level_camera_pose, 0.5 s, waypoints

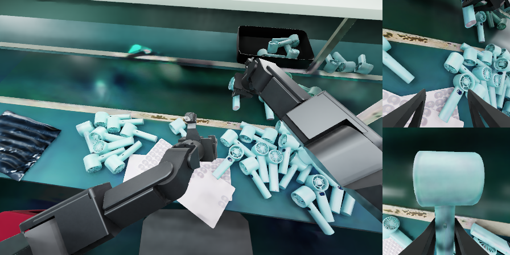R 185 533 462, -23 95 22, 96 26 -12, 22. L 51 502 236, 45 67 59, 88 -43 -19, 58. Base. Camera 657, 0 87 50, 100 0 0
R546633365477595522596526488022 L513625309545567559588457481058 B500500500

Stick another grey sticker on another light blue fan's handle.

R561641372495596527600504504000 L515630296535585539593475472053 B500500499
